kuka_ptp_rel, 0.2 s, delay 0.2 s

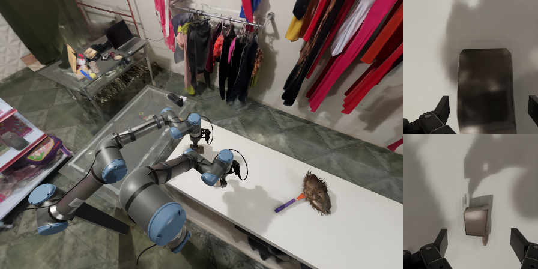R joints -120 -91 -129 -50 90 39, 282 -622 76, -1 0 -100, -94 -34 0, 75. L joints -137 -155 -27 -88 90 32, 501 -424 70, 0 0 -100, -98 -19 0, 88. Camera -160 -572 1163, 58 9 -81, 16 -99 0

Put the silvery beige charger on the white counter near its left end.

R: PTP_REL {A1 -0.06, A2 1.01, A3 0.77, A4 -1.79, A5 0.00, A6 -0.07}
R: GRIP(75.4)
L: PTP_REL {A1 0.01, A2 0.08, A3 1.31, A4 -1.41, A5 0.00, A6 0.01}
L: GRIP(87.6)
